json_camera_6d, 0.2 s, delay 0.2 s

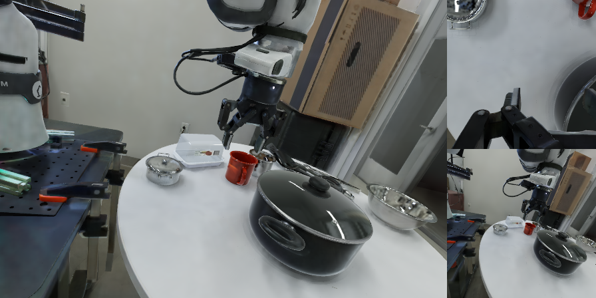R 41 -2 498, -26 85 47, 94 10 33, 66. Camera 335, 27 -90 -35
{"arm": {"position": [0.041, -0.002, 0.498], "rotation": [-0.233, -0.522, 0.821, 0.938, 0.101, 0.330], "gripper": 0.066}}

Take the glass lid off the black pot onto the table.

{"arm": {"position": [0.182, 0.007, 0.470], "rotation": [-0.436, -0.461, 0.773, 0.856, 0.052, 0.514], "gripper": 0.066}}
